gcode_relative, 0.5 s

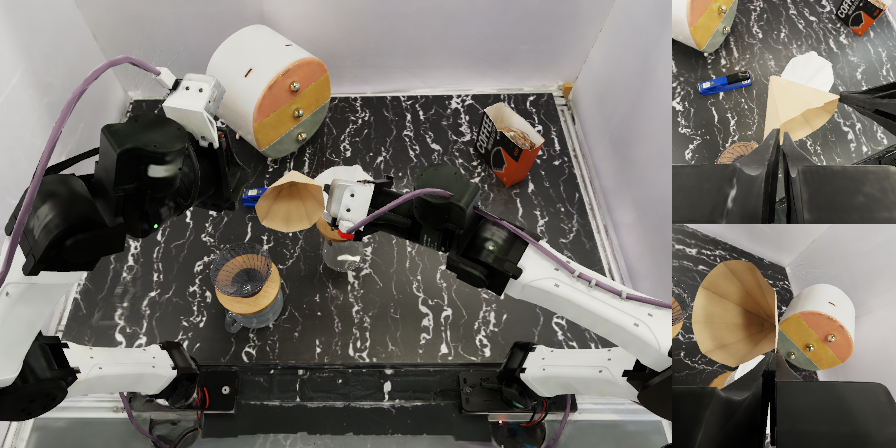R 211 20 357, 43 90 -10, 70 -26 66, 0. L 193 133 426, 81 -40 -43, -36 -92 18, 0. Camera -210 -15 952, 52 4 -85, 1 -100 -4

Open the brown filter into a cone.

T1 G91 G1 X-10.0 Y29.3 Z-21.1 A4.5 B20.8 C-7.0 S0.0
T2 G91 G1 X1.3 Y-1.8 Z-1.9 A0.5 B0.5 C-0.1 S0.0
